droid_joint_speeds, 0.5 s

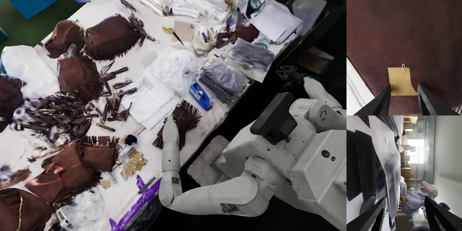R joints 53 -29 -42 78 76 52 -54, 168 -690 176, 97 24 0, 0 -1 100, 59. L joints 30 36 -61 -92 -38 38 77, 488 115 38, 0 0 -100, -98 17 0, 39. Camera 260 341 1421, 19 -21 -96, -75 -66 -1

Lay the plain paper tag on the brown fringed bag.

[0.00, 0.00, 0.00, 0.00, 0.00, 0.00, 0.00, 0.33, 0.00, 0.00, 0.00, -0.01, -0.02, 0.01, -0.01, 0.44]
